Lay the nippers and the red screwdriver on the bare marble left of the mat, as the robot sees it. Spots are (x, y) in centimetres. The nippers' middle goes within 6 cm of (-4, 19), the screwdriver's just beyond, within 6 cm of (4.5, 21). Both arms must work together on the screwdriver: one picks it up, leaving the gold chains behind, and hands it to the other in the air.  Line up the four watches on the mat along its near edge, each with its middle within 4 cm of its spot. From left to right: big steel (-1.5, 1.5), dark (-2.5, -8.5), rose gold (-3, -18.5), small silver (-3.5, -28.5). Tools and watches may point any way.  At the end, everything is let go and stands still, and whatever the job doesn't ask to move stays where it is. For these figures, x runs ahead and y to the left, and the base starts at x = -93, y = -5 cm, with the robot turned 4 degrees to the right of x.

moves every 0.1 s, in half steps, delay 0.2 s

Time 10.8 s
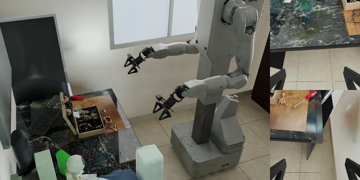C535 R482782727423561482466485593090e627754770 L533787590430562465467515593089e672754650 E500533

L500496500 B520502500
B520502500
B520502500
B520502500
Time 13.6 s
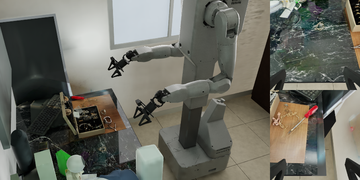C535 R451782714423561482466485593090e596754758 L502787578430562465467515593089e641754638 E500533

B519503500
B520503500
B520503500
B520502500
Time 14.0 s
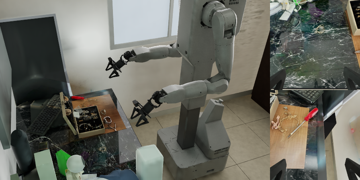C535 R446782713423561482466485593090e591754756 L498787576430562465467515593089e636754636 E500533

B520502500
B520502500
B520502500
B520502500
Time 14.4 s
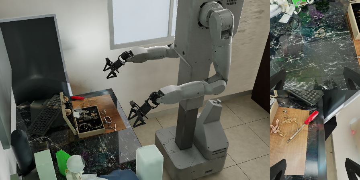C535 R441782710423561482466485593090e586754754 L492787574430562465467515593089e631754634 E500533

B520502500
B520502500
B520502500
B520502500
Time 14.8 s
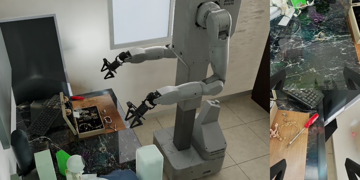C535 R437782709423561482466485593090e582754752 L488787572430562465467515593089e627754632 E500533

B520502500
B520502500
B520502500
B520502500
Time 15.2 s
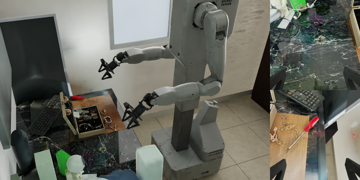C535 R433782707423561482466485593090e578754750 L484787570430562465467515593089e623754630 E500533

B520502500
B520502500
B520502500
B520502500
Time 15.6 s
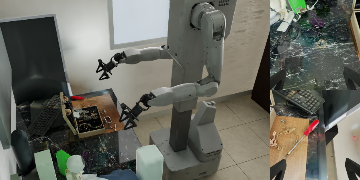C535 R428782705423561482466485593090e573754749 L479787568430562465467515593089e618754628 E500533

B520502500
B520502500
B520502500
B520502500
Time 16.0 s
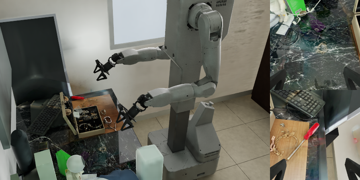C535 R423782703423561482466485593090e569754747 L475787567430562465467515593089e614754627 E500533

B520503500
B515502500
B510502500
B505502500
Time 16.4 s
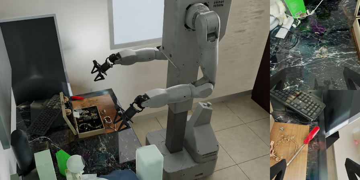C535 R419782701423561482466485593090e565754745 L470787565430562465467515593089e609754625 E500533

hold
hold
hold
R494502498499504497461 L498498506501504498460
R488508498499506496461 L499502510499508497460
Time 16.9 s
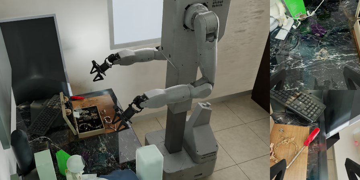C535 R418782701423561482466485593090e563754744 L470787564430562465467515593089e609754624 E500533

R474524491498514489475 L498504518498518493460
R458528486495522485495 L496508528497526490473
R446532479491528482500 L498510531496532488490
R443534469490528482500 L497508527494534487500
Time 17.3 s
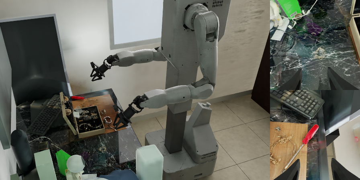C535 R414787702426566489474487596049e559753736 L469789569429565473478516596030e610753618 E500533

R457524472492520487500 L499506515494524492500
R456524474492520487500 L495502513494522492500
R448530480493524485500e427474441 L495504521495528490500
R463538485495520483500e439476462 L492504529496526492500
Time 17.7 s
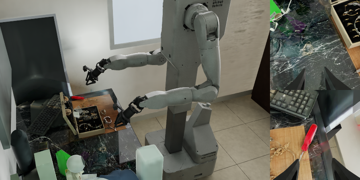C535 R405792698431572497489493599049e548751720 L470792573430569484497520598028e613750607 E500533

R454522475495518485500 L495502513494524492500
R445526483495526485500 L497506516495528490500
R456526480493522485500 L493502521496524492500
R457524464491516488500e427462472 L490498516494524494500
